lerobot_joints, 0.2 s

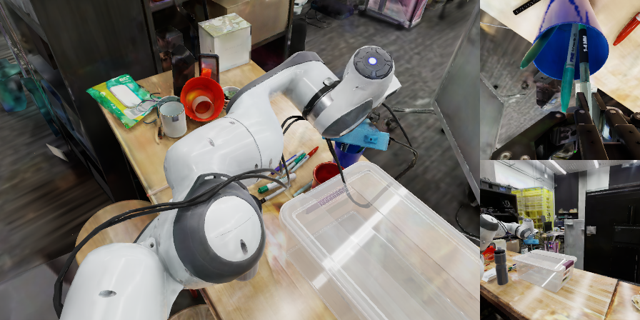R joints -125 -70 120 -54 75 129 -38, 795 430 143, 41 32 -86, -63 78 -1, 11. Camera 159 -11 772, 38 57 -73, 83 -55 0
{"j1.pos": -125.2, "j2.pos": -70.5, "j3.pos": 120.5, "j4.pos": -53.5, "j5.pos": 74.5, "j6.pos": 129.1, "j7.pos": -37.9, "grip.pos": 13}

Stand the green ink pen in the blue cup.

{"j1.pos": -125.6, "j2.pos": -70.4, "j3.pos": 122.0, "j4.pos": -55.1, "j5.pos": 76.9, "j6.pos": 131.4, "j7.pos": -40.8, "grip.pos": 0}
